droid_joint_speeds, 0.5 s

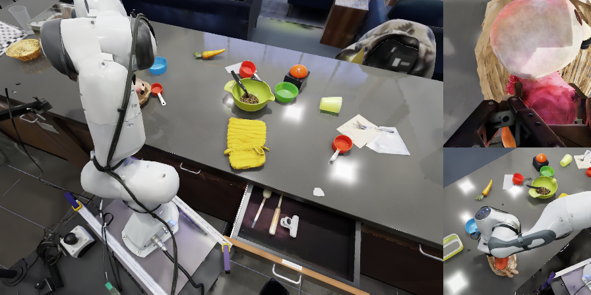R joints 32 23 26 -104 2 116 -125, 300 516 100, -26 -2 -97, 1 -100 2, 54. Camera -36 -342 796, 43 35 -83, 63 -78 0

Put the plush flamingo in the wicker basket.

[-0.02, -0.01, 0.01, -0.01, 0.01, 0.01, -0.01, 0.83]
